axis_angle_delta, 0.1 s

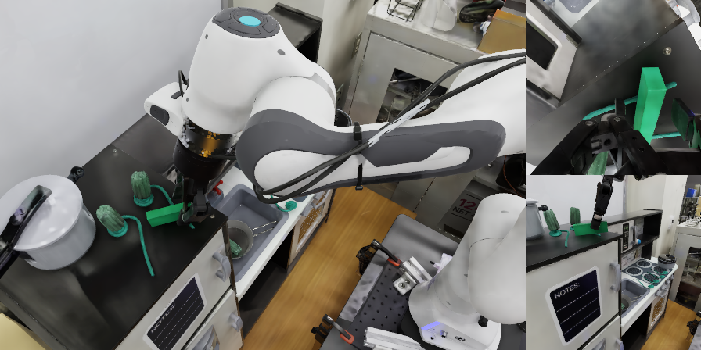R 511 283 399, 24 26 -93, -73 69 0, 48. Camera 215 506 964, 31 -50 -81, -85 -53 0

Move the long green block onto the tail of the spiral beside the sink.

position: -0.3 -0.1 0.1; rotation: -0.06 -0.99 -0.14 0.3; gripper: 4.8
